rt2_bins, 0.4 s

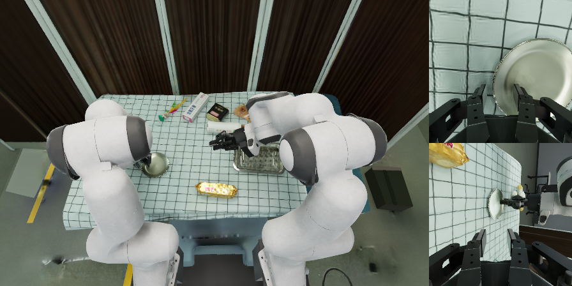R 422 3 169, 0 88 -48, 1 48 88, 30. L 411 349 25, -1 -8 -100, 1 -100 8, 38. Camera -154 18 1123, 52 -1 -85, -3 -100 -1

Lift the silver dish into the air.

0 128 128 128 128 128 128 164 128 128 123 129 126 129 140
